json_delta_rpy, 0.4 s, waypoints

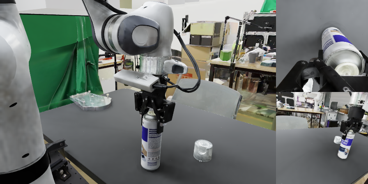R 360 -24 137, -4 0 -100, 0 100 0, 61. Camera -55 -416 436, 64 70 -31, 74 -67 0

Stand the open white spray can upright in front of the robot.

{"arm": {"position": {"x": 5.9, "y": 2.1, "z": -1.5}, "rotation": {"roll": 0.1, "pitch": -2.1, "yaw": -0.5}, "grip": 0.23}}
